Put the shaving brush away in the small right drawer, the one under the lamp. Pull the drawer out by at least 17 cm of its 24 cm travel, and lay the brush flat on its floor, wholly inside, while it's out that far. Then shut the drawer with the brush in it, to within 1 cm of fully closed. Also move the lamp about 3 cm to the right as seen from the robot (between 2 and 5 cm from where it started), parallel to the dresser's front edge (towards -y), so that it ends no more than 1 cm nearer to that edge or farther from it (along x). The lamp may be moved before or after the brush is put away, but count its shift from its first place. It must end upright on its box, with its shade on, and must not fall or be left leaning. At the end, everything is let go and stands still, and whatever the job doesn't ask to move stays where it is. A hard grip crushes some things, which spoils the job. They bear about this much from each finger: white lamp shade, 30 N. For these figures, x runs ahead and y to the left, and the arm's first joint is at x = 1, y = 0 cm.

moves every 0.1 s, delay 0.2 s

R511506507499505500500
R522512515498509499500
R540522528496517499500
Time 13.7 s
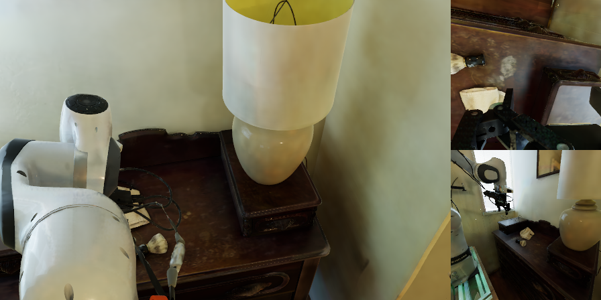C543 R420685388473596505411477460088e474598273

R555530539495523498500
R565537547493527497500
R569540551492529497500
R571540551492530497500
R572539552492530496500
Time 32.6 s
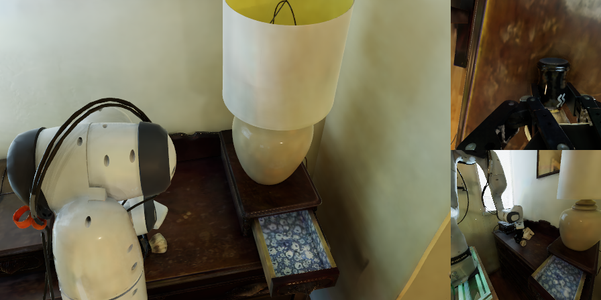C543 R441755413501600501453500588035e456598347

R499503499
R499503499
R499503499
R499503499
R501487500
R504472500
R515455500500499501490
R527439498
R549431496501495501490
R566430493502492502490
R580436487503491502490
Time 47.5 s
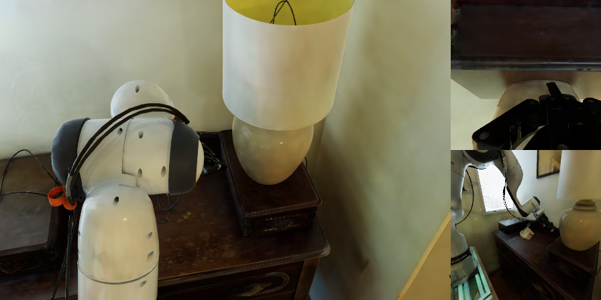C543 R501718463576563517478501597000e465605357

R519490496499500492500
R518490494498500492500
R518491492498500492500
R514494492498500494500
R508496494499500496500
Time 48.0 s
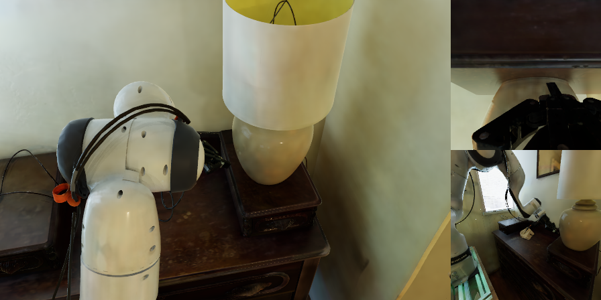C543 R505718466580558516479501598000e465607361

R504499495
R501500495
R499500496
R499499498
R500498499
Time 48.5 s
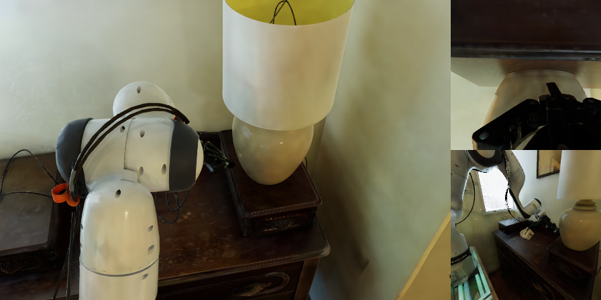C543 R508717465583554516479503598000e465607361

R500497499
R500497499
R500498499
R500498499
hold
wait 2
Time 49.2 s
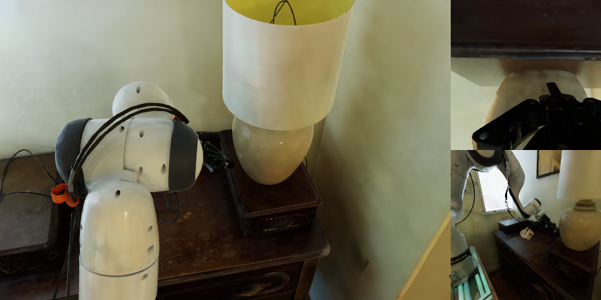C543 R507717464583554516480503598000e465607361

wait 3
R507501502
R514502503
R519502505
R521503507
R521503510
R520502513500498502500
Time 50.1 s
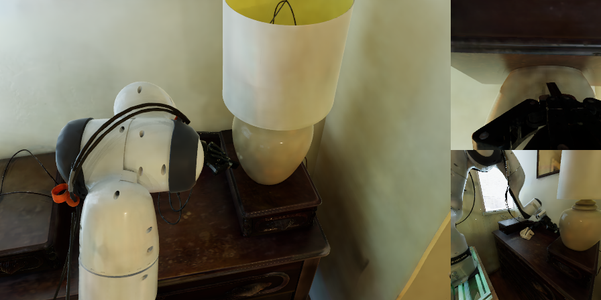C543 R511716463584553514481503598000e465607361

R525501513
R531499514
R535498515
R536497517
R535496518
